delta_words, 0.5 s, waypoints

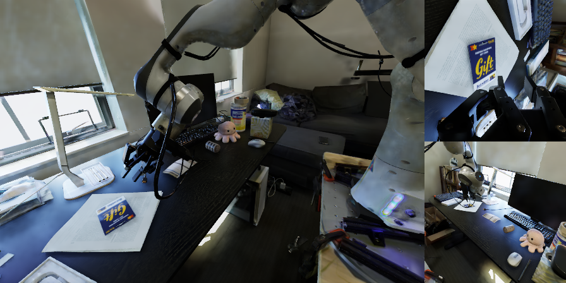R -277 306 406, -63 66 -41, -49 -75 -45, 36. Camera 452, -2 44 90, 100 5 0

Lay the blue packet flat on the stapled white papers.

R right 15 up 3 near 5 tipnear 1 ccw 1 close 1
